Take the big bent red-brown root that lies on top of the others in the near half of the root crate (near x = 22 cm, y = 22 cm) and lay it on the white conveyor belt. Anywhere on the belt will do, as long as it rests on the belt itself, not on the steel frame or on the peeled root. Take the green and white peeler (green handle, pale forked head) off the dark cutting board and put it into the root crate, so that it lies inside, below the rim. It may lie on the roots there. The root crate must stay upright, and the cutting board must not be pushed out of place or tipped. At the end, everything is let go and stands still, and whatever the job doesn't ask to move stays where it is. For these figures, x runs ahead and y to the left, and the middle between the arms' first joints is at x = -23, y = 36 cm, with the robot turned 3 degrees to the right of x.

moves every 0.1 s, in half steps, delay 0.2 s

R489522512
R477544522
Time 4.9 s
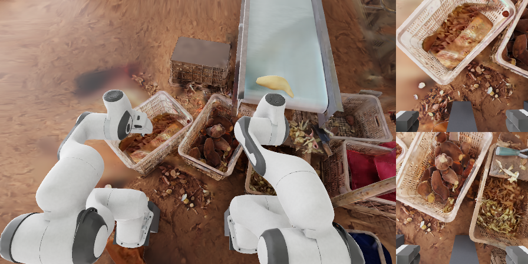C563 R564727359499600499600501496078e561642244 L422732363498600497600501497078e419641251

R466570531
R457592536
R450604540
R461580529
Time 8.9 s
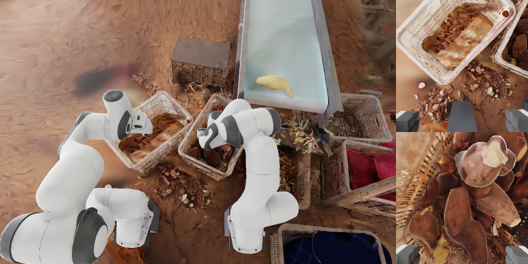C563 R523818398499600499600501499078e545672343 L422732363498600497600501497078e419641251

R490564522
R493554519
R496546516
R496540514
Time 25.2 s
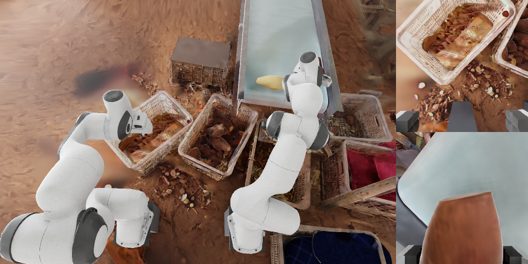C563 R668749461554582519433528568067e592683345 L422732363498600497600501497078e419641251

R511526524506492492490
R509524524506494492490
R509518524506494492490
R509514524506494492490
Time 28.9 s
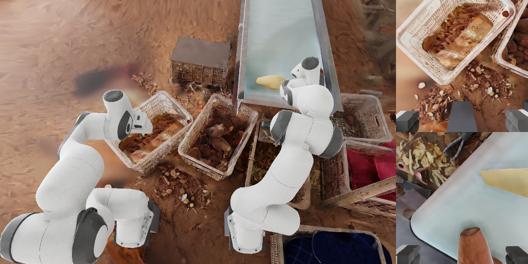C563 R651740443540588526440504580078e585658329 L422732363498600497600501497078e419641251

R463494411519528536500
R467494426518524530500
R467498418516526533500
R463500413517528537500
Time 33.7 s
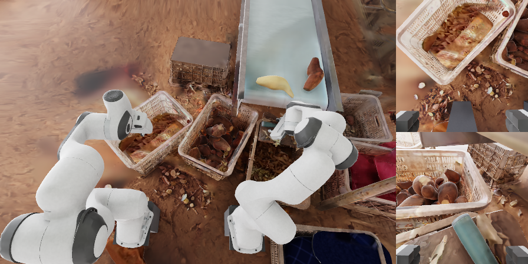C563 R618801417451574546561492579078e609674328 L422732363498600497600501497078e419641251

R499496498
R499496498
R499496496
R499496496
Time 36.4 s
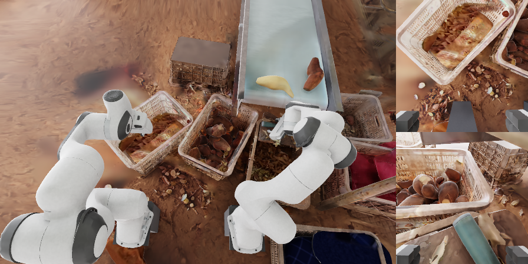C563 R616802417451574545561492579078e609675329 L422732363498600497600501497078e419641251

R510552541
R514546538
R512538532
R511536530
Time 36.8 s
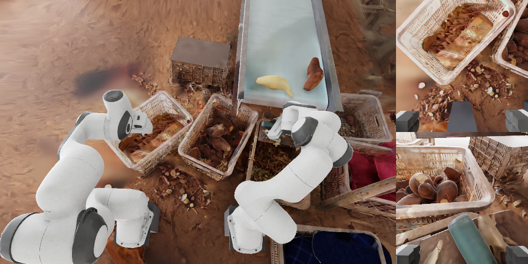C563 R615807420450574546561492579078e609679331 L422732363498600497600501497078e419641251

R509536531
R507538531
R507538529
R508534525
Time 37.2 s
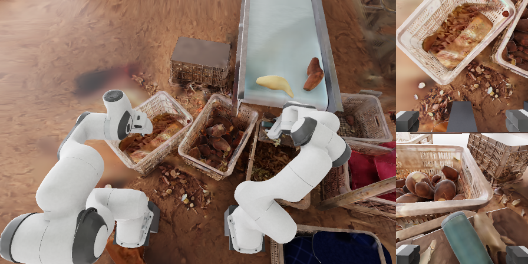C563 R616808422450573546561492579078e610681333 L422732363498600497600501497078e419641251

R507532523
R508528520
R508526519
R508524519
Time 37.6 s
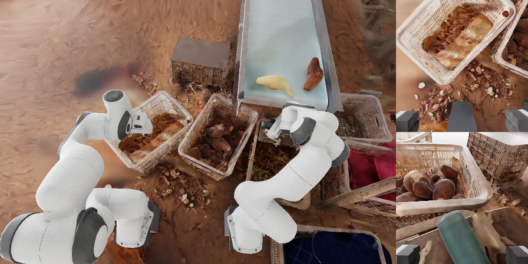C563 R616810423450573546561492579078e610683333 L422732363498600497600501497078e419641251

R505522515
R503518511
R502510508
R501502504
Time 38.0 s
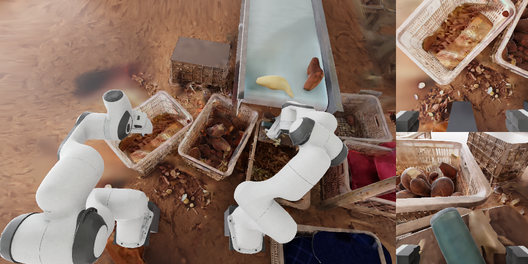C563 R617812425451574546560491579078e610685335 L422732363498600497600501497078e419641251

R502496499
R501492498
R499492496
R499494496
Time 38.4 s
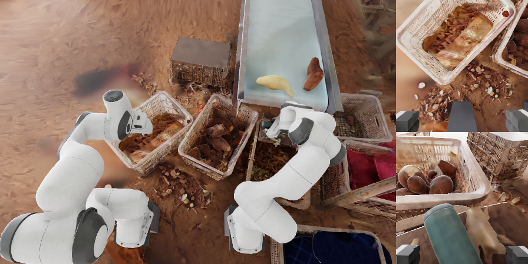C563 R617814426451574546560491579078e611687336 L422732363498600497600501497078e419641251

R498494494
R498494494
R498494494
R498494494
R498494494
R498494494
R496496495
R496498495
R496498495
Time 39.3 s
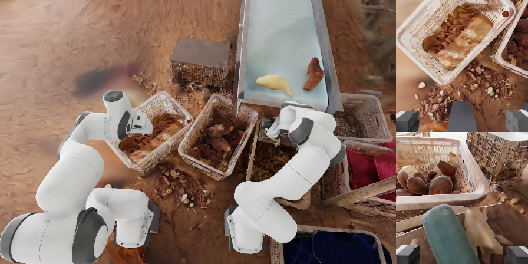C563 R617813426451574546561491579078e610687335 L422732363498600497600501497078e419641251

R499500496
hold
hold
hold
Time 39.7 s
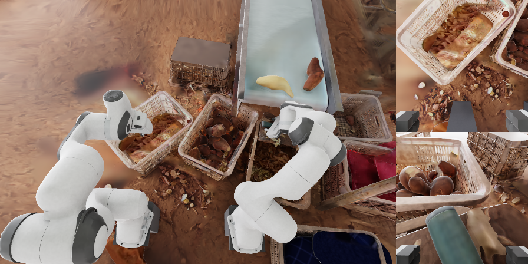C563 R617813425451574545560491579078e610686335 L422732363498600497600501497078e419641251

hold
R500500500501500502460
R500500500501500502460
R500500500501500502460
R500500500501500502460
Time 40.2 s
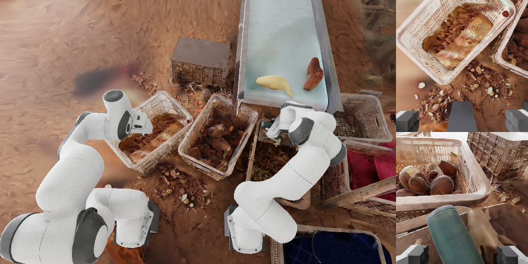C563 R617813425451574545560491579051e610686335 L422732363498600497600501497078e419641251

R500500500501500502470
R500500500501498502470
R499500502501498502470
R498490494
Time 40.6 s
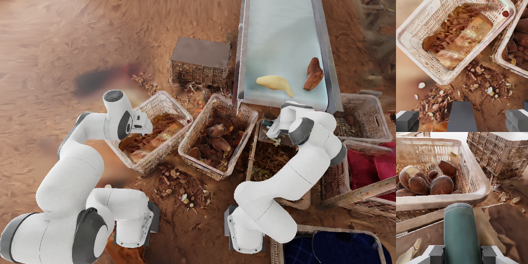C563 R617813425451574545561491579030e610686335 L422732363498600497600501497078e419641251

R498478486
R493458469499498498490
R487438452
R471438433491494492490
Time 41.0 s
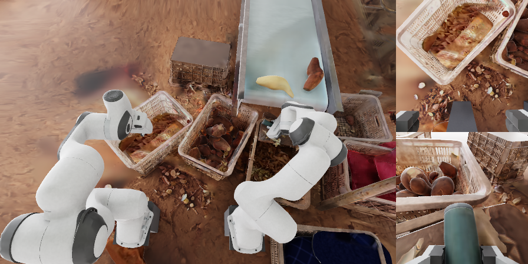C563 R617813425450574545560492579030e611686335 L422732363498600497600501497078e419641251

R457446419486490488490
R444458412481488485490
R437474410475486480490
R435484411472484477490
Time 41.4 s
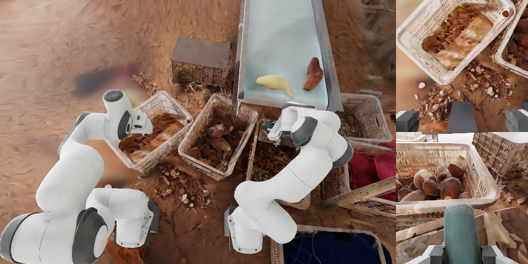C563 R614806416450576541558494581030e608676331 L422732363498600497600501497078e419641251

R433492416472484475490
R428492428475484474490
R425490437480484475490
R420488443484482474490
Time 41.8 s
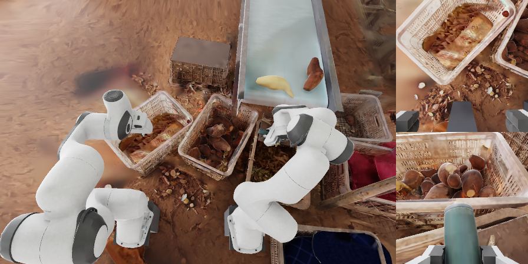C563 R604804403453584526551502586030e600667329 L422732363498600497600501497078e419641251

R444488461489486478490
R441486470492486480490
R436486475494486479490
R426488476495486476490
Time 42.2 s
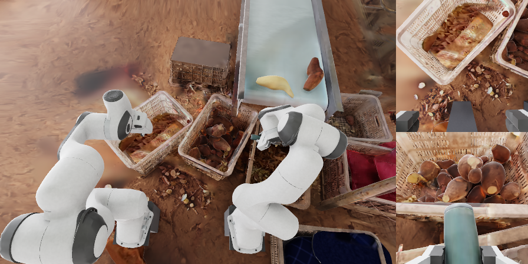C563 R593804395459590515544505589030e592662330 L422732363498600497600501497078e419641251

R440490483496488480490
R433488487499488482490
R431488492499486482490
R423488494501484481490
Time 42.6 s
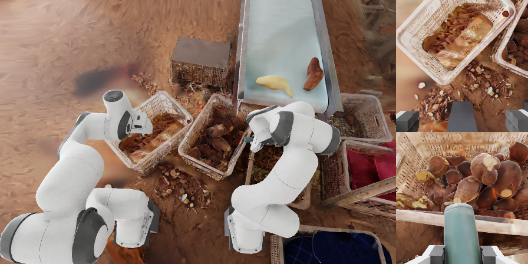C563 R581804391465593509538506592030e584659331 L422732363498600497600501497078e419641251

R437490498501488483490
R432492502503488482490
R428496505503486482490
R420498505503484482490
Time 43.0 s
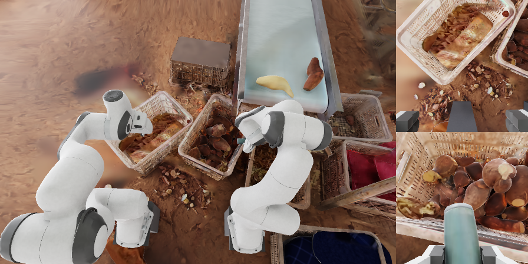C563 R571804390469595505533506594030e578658331 L422732363498600497600501497078e419641251

R437498507504488486490
R435502511505488488490
R432506516505486488490
R424512519506484486490
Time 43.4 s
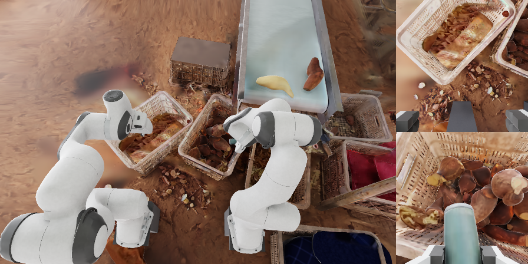C563 R558804389475597502526504597030e569658333 L422732363498600497600501497078e419641251

R439512520507488488490
R432518525507488489490
R428526530507488489490
R421534536507486489490
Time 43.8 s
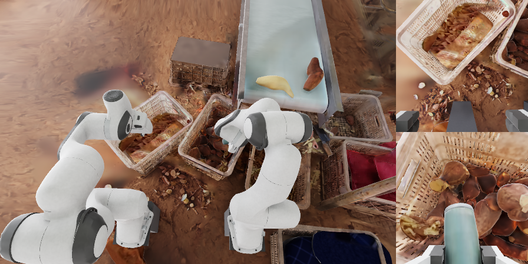C563 R547804390479598501519503598030e562658334 L422732363498600497600501497078e419641251

R436532538506490492490
R431538542506488492490
R428542545508488491490
R418546548508486491490
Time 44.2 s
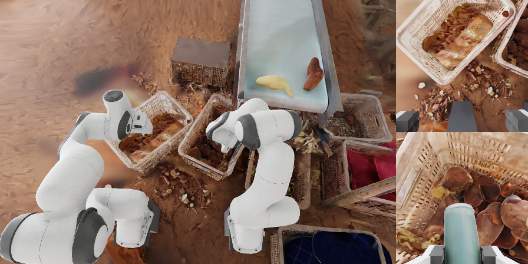C563 R538805390482598501514502599030e556659335 L422732363498600497600501497078e419641251

R432542544508490493490
R434554545506490494490
R437566548506490494490
R437576553506488492490
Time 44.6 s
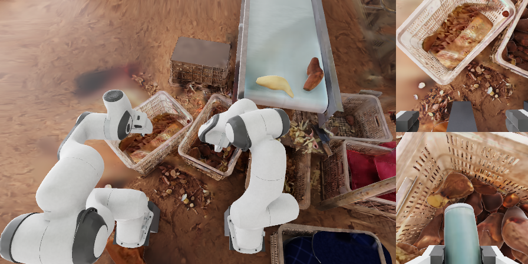C563 R526809393484599500507501600030e548664338 L422732363498600497600501497078e419641251

R447566547506492494490
R458578546505494494490
R468590547505496496490
R476602551503496497490
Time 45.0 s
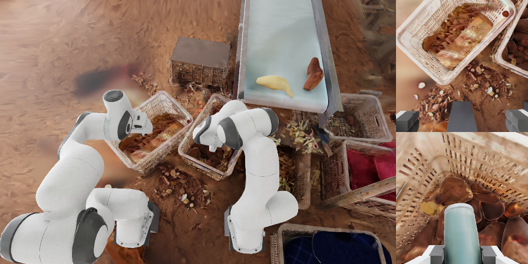C563 R519817396486599500502500600030e542671342 L422732363498600497600501497078e419641251

R483586547505496496490
R485592546
R484596544506498498490
R484604544
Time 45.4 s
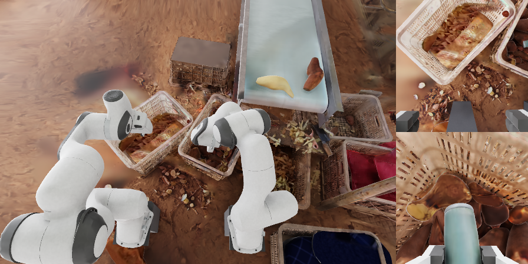C563 R517827399487599498501502600030e539681347 L422732363498600497600501497078e419641251

R485588540
R487586540506500498490
R490578536
R490572535506500498490
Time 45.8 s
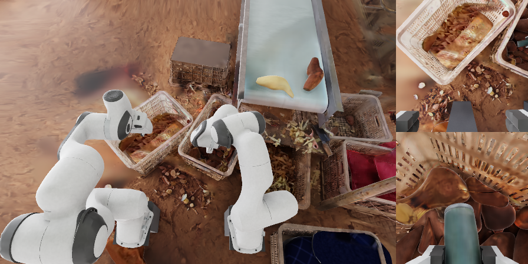C563 R516837402487599498500502600030e538690351 L422732363498600497600501497078e419641251

R489564533506500500490
R490550528506500500490
R489544526506500500490
R491538526506500500490
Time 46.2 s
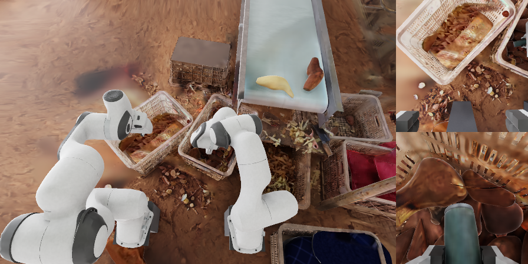C563 R516847404488599497501503600030e538699353 L422732363498600497600501497078e419641251

R491536526506498500490
R493536525506498500490
R494536523506500500490
R494536521506500500490
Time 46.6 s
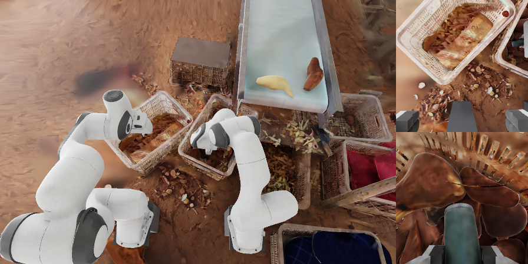C563 R515850404488599497500503600030e537703354 L422732363498600497600501497078e419641251

R494536521506500500490
R494530521506500500490
R494524521506500500490
R494520521506500500490
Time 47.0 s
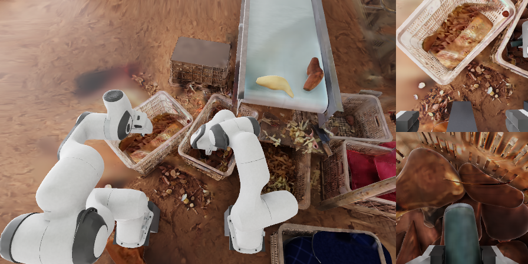C563 R515853405488599497500503600030e537706354 L422732363498600497600501497078e419641251

R496516520506500500490
R495516518506500500490
R496514516
R497512509
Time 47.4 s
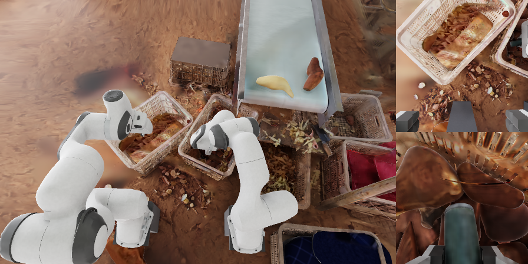C563 R515854405488599497500503600030e537707355 L422732363498600497600501497078e419641251

R497508505
R498504501
hold
hold
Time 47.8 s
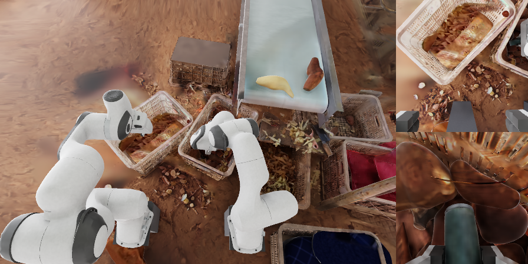C563 R515856407488599500501500600030e537709355 L422732363498600497600501497078e419641251

hold
R498500499500500500521
R498500499500500500521
R498498499500500500520
hold
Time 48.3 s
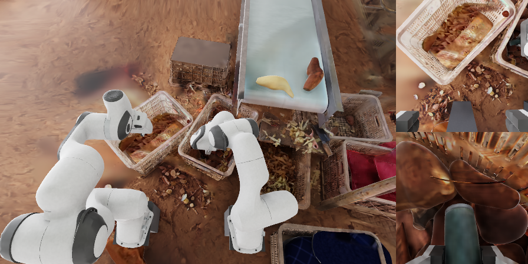C563 R515856407488599500501500600038e537709355 L422732363498600497600501497078e419641251

hold
hold
hold
hold
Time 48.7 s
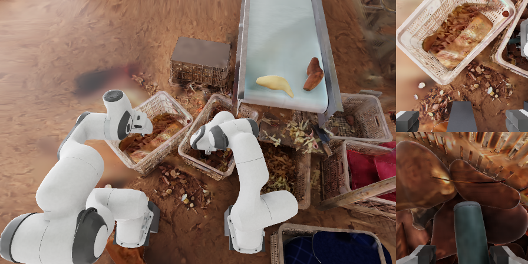C563 R515856407488599500501500600048e537710355 L422732363498600497600501497078e419641251

R499478498
R499460498
R501412496
R503368491
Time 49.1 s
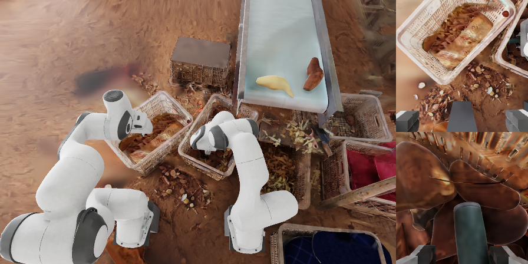C563 R514856408487599500501500600048e537709355 L422732363498600497600501497078e419641251

R509332481
R510358472
R516352462493498498500
R522350454493498496500
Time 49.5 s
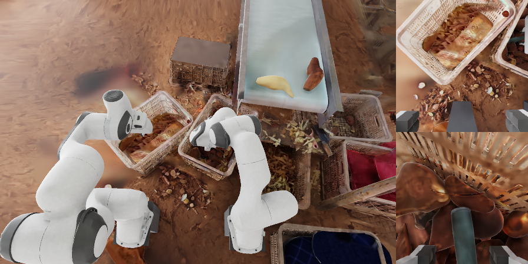C563 R513843411487599503501497600048e538699353 L422732363498600497600501497078e419641251

R525342451493498496500
R527348452493500496500
R528358454493500496500
R527400458494500495500
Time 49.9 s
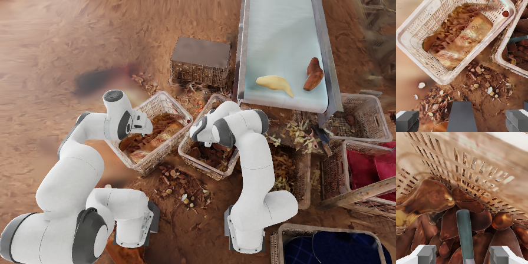C563 R513824409486599503500497600048e539682347 L422732363498600497600501497078e419641251

R524440463494500495500
R521474466494500495500
R518492471494500495500
R516496476
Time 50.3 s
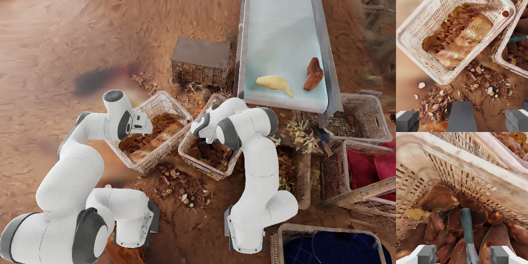C563 R514809407486599502500498600048e541669341 L422732363498600497600501497078e419641251

R515494481
R510492484
R507490489
R502488493
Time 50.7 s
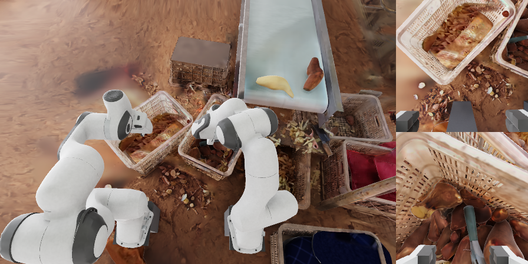C563 R516810405488599500500500600048e541668340 L422732363498600497600501497078e419641251

R501490498
R500494500
hold
hold
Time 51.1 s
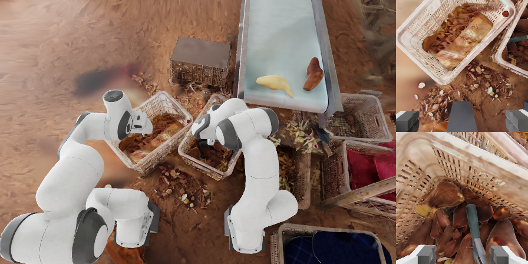C563 R516808403488599500500500600048e541667339 L422732363498600497600501497078e419641251

R500504500
R500504500
R501504502
R499504502
R499504502
R499504502
R499504502
R499504502
R499504502
R499504502
R499504502
R499504502
R499504502
R499504502
R499502502
R499502504
R499502504
R499500504
R499500504
R499500504
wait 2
